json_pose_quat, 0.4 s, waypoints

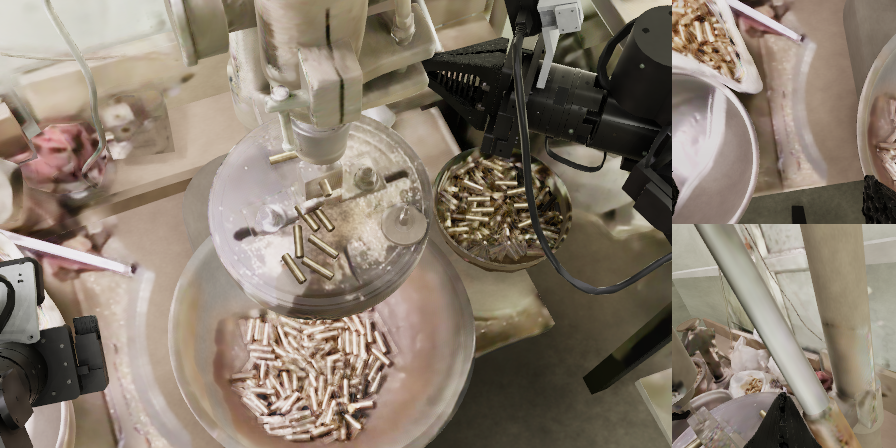R 383 -36 513, 52 85 -5, 81 -51 -29, 0. L 276 358 311, 48 2 -88, 0 -100 -2, 94. Camera 13 120 1042, 42 -9 -90, -21 -98 0
{"right": {"position": [0.383, -0.036, 0.513], "rotation": [0.421, -0.678, -0.256, -0.546], "gripper": 0.000}, "left": {"position": [0.276, 0.358, 0.311], "rotation": [0.012, -0.968, 0.004, -0.249], "gripper": 0.094}}

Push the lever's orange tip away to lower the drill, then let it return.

{"right": {"position": [0.312, -0.043, 0.532], "rotation": [0.431, -0.656, -0.270, -0.557], "gripper": 0.040}, "left": {"position": [0.276, 0.358, 0.312]}}
